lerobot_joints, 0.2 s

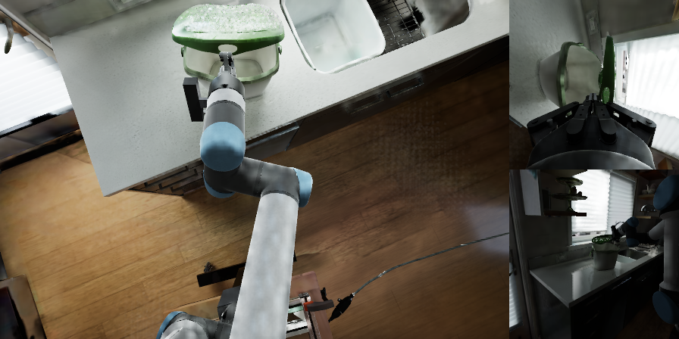R joints -208 -75 110 -182 -78 -97, 696 -154 316, 83 -19 -53, 51 -13 85, 1. Camera 360 -129 919, 12 -3 -99, -25 -97 0
{"j1.pos": -207.7, "j2.pos": -75.1, "j3.pos": 109.7, "j4.pos": -181.6, "j5.pos": -77.7, "j6.pos": -97.5, "grip.pos": 1}

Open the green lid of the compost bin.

{"j1.pos": -206.8, "j2.pos": -76.3, "j3.pos": 104.7, "j4.pos": -172.9, "j5.pos": -78.9, "j6.pos": -97.7, "grip.pos": 0}
